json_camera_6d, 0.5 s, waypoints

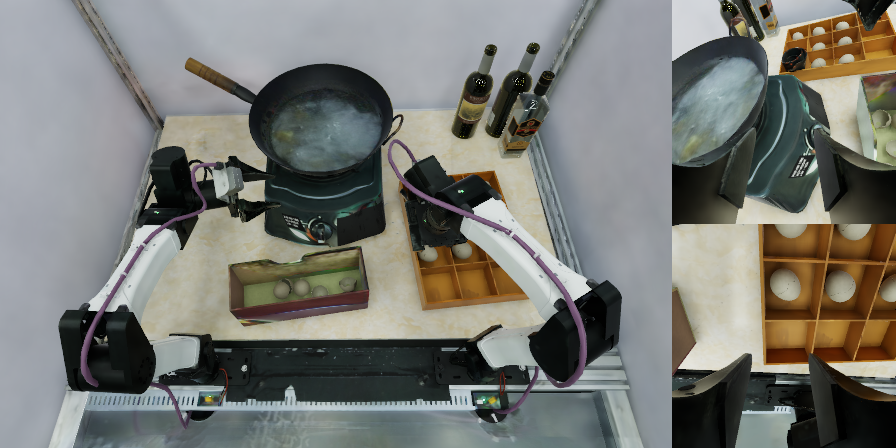R 210 39 879, 8 14 99, 98 -17 -5, 53. L -133 -71 845, 96 -19 19, 22 96 -18, 58. Camera 959, -4 -48 -88
{"right": {"position": [0.210, 0.039, 0.879], "rotation": [-0.164, -0.975, 0.152, 0.983, -0.173, -0.054], "gripper": 0.053}, "left": {"position": [-0.133, -0.071, 0.845], "rotation": [0.147, -0.220, -0.964, 0.224, 0.957, -0.184], "gripper": 0.058}}

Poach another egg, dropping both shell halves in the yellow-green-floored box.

{"right": {"position": [0.373, 0.025, 0.936], "rotation": [0.477, -0.857, 0.196, 0.865, 0.418, -0.279], "gripper": 0.053}, "left": {"position": [-0.082, -0.206, 0.883], "rotation": [0.012, -0.045, -0.999, 0.105, 0.994, -0.044], "gripper": 0.058}}
